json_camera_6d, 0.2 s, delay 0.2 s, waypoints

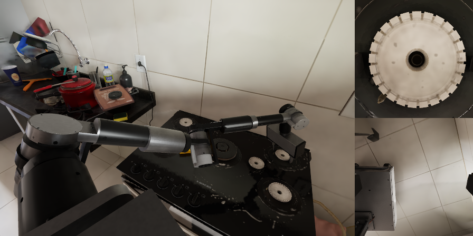R 566 516 169, 2 81 59, 63 45 -63, 82. L 506 175 813, 34 70 63, 38 52 -77, 82. Base. Head 51 34. Camera 623, 1 -83 -56
{"right": {"position": [0.566, 0.516, 0.169], "rotation": [0.775, -0.383, 0.503, 0.632, 0.446, -0.634], "gripper": 0.082}, "left": {"position": [0.506, 0.175, 0.813], "rotation": [0.863, -0.498, 0.088, 0.376, 0.516, -0.769], "gripper": 0.082}, "base": [0.000, 0.000, 0.000], "head": [0.890, 0.594]}

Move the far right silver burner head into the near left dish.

{"right": {"position": [0.566, 0.517, 0.169], "rotation": [0.777, -0.382, 0.500, 0.629, 0.448, -0.635], "gripper": 0.082}, "left": {"position": [0.488, 0.150, 0.786], "rotation": [0.861, -0.502, 0.083, 0.375, 0.515, -0.771], "gripper": 0.082}, "base": [0.000, 0.000, 0.001], "head": [0.888, 0.592]}
